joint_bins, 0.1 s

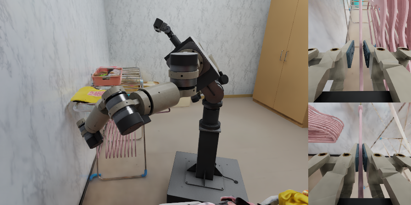R joints 97 -89 44 98 -94 -27 -100, 434 -185 14, 87 32 -38, 35 -94 0, 6. L joints -38 33 47 -83 -4 -35 -59, 635 342 4, 27 -73 -62, -94 -34 0, 16. Base. Head 14 65. Camera 111 1164 534, 22 -91 -34, -97 -24 0

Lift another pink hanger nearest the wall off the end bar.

131 131 127 124 124 126 136 0 130 130 127 129 126 129 129 53 128 128 128 128 128
